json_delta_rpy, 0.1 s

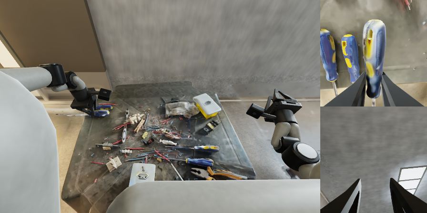R 498 -367 170, 98 -17 10, -10 0 99, 38. L 515 347 67, -1 -11 -99, -100 0 1, 20. Base. Camera 63 61 567, 69 0 -72, -1 -100 -1

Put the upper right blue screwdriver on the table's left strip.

{"right": {"grip": 0.43}, "left": {"position": {"x": -4.5, "y": 1.2, "z": -16.8}, "rotation": {"roll": -0.2, "pitch": 0.7, "yaw": 0.0}, "grip": 0.00}, "base": {"forward": 0.0, "left": 0.0, "turn_left": 0.1}}
